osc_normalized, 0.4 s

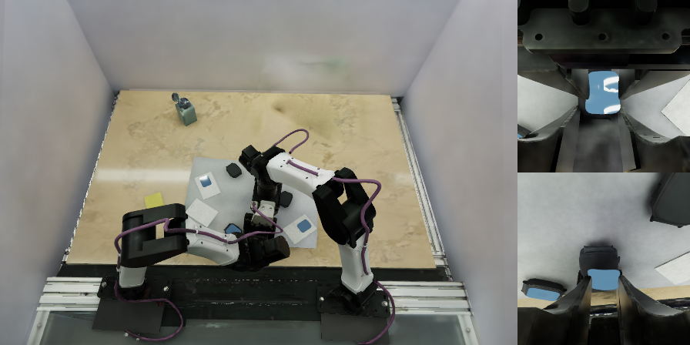R 235 -44 38, -2 -1 -100, -11 -99 1, 31. L 207 -36 21, 88 -10 -47, -11 -99 0, 40. Camera -156 -34 966, 50 1 -86, 6 -100 2

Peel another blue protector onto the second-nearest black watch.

[-0.005, -0.004, -0.008, 0.002, -0.001, 0.011, 0.37, -0.007, 0.011, 0.000, -0.002, -0.004, 0.001, 0.18]
